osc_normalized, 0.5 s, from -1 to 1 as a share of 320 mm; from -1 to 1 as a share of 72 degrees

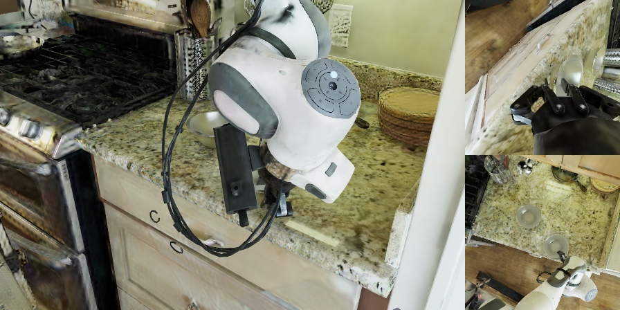R 520 -166 36, 28 53 -80, 40 69 60, 39. Camera 57 -601 473, 58 65 -49, 75 -66 0

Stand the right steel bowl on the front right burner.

[0.000, 0.000, 0.000, 0.000, -0.002, 0.000, 1.00]
